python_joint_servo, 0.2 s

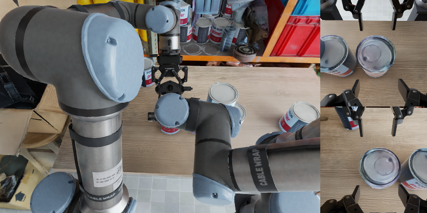R joints -6 -77 -138 -50 60 80, 300 13 134, 50 2 -87, 4 -100 0, 76. L joints -104 -113 -89 -97 82 166, 432 17 134, -50 -2 -87, -4 100 0, 76. Camera -109 4 754, 60 6 -80, 6 -100 -3
right.servo_j([-0.098, -1.339, -2.413, -0.877, 1.052, 1.405])
right.gripper.move(0.076)
left.servo_j([-1.812, -1.972, -1.553, -1.692, 1.431, 2.893])
left.gripper.move(0.076)

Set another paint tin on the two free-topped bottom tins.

right.servo_j([-0.165, -1.373, -2.420, -0.754, 1.070, 1.237])
left.servo_j([-1.765, -1.984, -1.540, -1.688, 1.411, 2.857])
